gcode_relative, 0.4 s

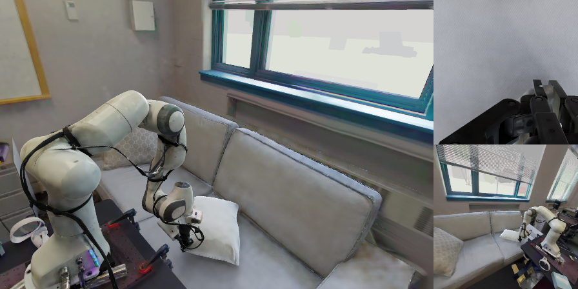R 379 24 83, -10 -8 -99, 6 99 -9, 7. Camera -68 -651 1036, 62 65 -44, 73 -68 3

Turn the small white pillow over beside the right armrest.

G91 G1 X8.0 Y-0.6 Z43.2 A0.8 B-1.5 C-0.1 S0.0
